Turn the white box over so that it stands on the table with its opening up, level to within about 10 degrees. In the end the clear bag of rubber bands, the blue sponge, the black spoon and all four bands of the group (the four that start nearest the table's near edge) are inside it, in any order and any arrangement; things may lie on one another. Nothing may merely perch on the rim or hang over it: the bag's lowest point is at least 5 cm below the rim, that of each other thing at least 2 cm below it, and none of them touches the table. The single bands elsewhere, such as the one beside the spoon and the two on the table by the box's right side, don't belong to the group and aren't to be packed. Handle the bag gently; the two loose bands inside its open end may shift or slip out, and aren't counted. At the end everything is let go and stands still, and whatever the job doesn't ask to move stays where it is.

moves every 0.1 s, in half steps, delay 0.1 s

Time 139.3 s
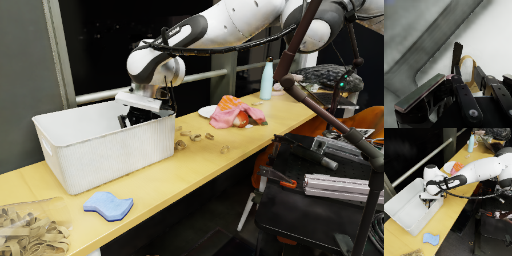C522 R449597446478596485402479507027e564492407

R508500498
R508502500
R506502499
hold
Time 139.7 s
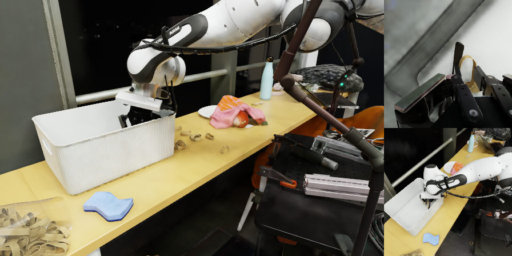C522 R450597446479597484402480508027e564492407

hold
hold
hold
hold
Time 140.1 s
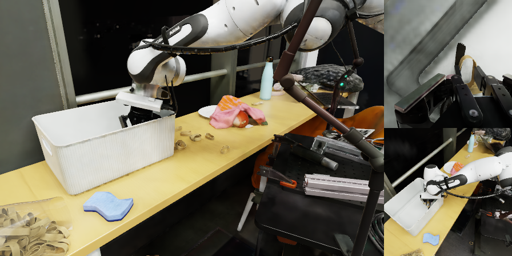C522 R451597446479597484402480507027e564491406

hold
hold
R499498502500500500540
R499496502500500500540
R501482506500500500540
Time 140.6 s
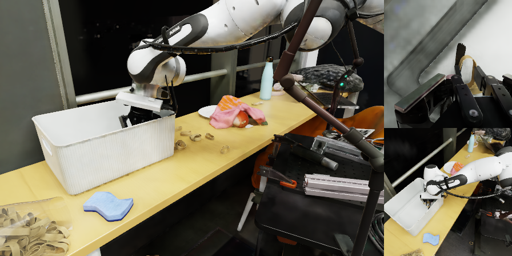C522 R451597446479597484402480507035e564491406

R506468507500500500538
R511432512498502492529
R518402516496502484520
R530362522495510472511
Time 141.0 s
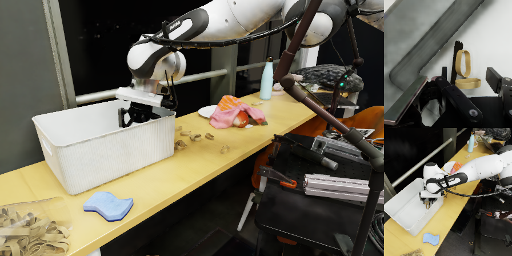C522 R452590447482597485402483507071e565487407

R534334529495516462500
R567338537499526463500
R597354544504532466500
R622408538509536477500
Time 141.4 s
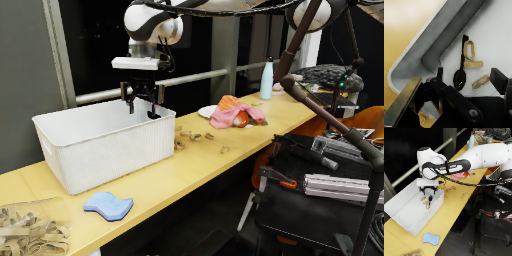C522 R463563455499599486402502520073e569476408

R611454516507530486500
R638484499508534492500
R653510496510536500500
R624516493509528504500
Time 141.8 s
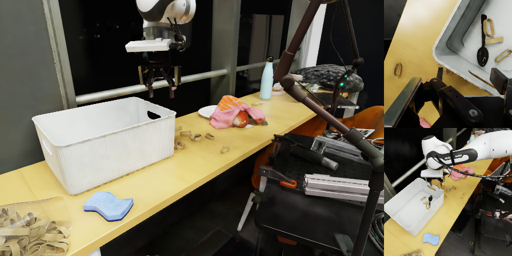C522 R478559459503600491406506534073e574464402

R641524488508530508500
R650540490509530510500
R665552493512532514500
R668568490509528512500
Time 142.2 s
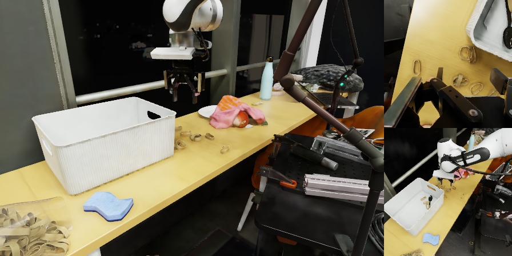C522 R503567460500600497412501548073e584450392

R664580487507526513500
R643596486505520511500
R624610493504514507500
R582616499503506503500
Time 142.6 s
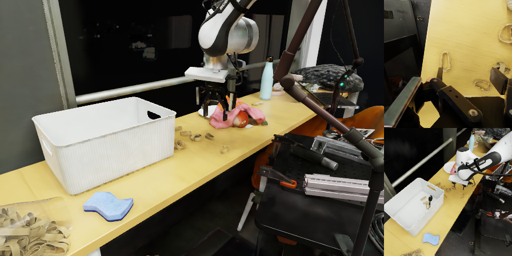C522 R525582457500600499417500556073e589445390

R545622506504502501500
R505608519
R481598531506500501500
R470576538507500502500
